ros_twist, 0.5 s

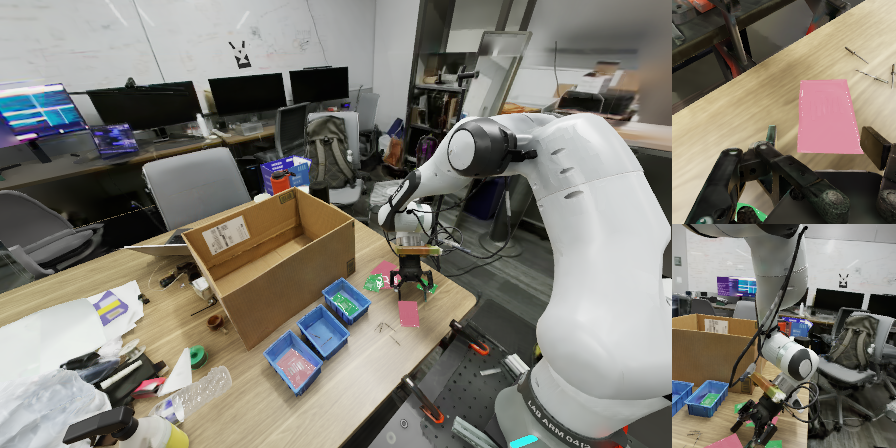R 373 -101 20, -59 54 -60, 69 73 -2, 75. Camera 99 395 738, 65 -47 -59, -62 -79 -5

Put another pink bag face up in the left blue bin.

twist: {linear: {x: 0.000, y: 0.001, z: -0.014}, angular: {x: 0.01, y: 0.01, z: 0.01}}
gripper: {position: 0.076}
